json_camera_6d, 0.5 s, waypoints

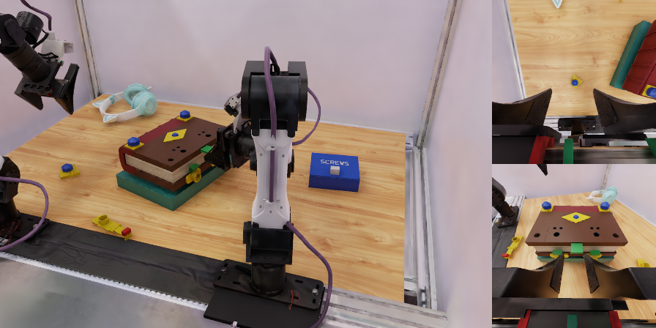R -75 -30 1021, -82 -20 53, 56 -44 70, 43. L -482 -148 1089, 19 41 89, 95 16 -27, 89. Camera 623, 0 -86 -52
{"right": {"position": [-0.075, -0.030, 1.021], "rotation": [-0.093, -0.875, -0.475, 0.558, -0.441, 0.703], "gripper": 0.043}, "left": {"position": [-0.482, -0.148, 1.089], "rotation": [0.251, -0.897, 0.363, 0.950, 0.156, -0.271], "gripper": 0.089}}

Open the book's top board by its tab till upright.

{"right": {"position": [-0.088, -0.033, 1.037], "rotation": [-0.086, -0.874, -0.478, 0.564, -0.439, 0.700], "gripper": 0.044}, "left": {"position": [-0.482, -0.148, 1.089], "rotation": [0.251, -0.897, 0.364, 0.950, 0.156, -0.271], "gripper": 0.090}}
